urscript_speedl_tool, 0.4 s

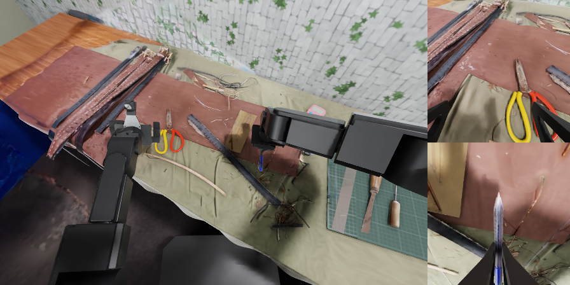R 169 588 317, 0 100 0, 99 0 -16, 8. L -251 530 378, -11 56 82, 99 13 4, 99. Base. Camera 665, 0 86 50, 100 0 0

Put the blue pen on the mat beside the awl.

speedl(in_tool([-0.016, 0.119, -0.034, 0.00, 0.05, 0.05]), a=5) # right
rq_move(255) # right
speedl(in_tool([0.000, 0.000, 0.000, 0.00, 0.00, 0.00]), a=5) # left
rq_move(2) # left
set_base([0.000, 0.000, 0.000])
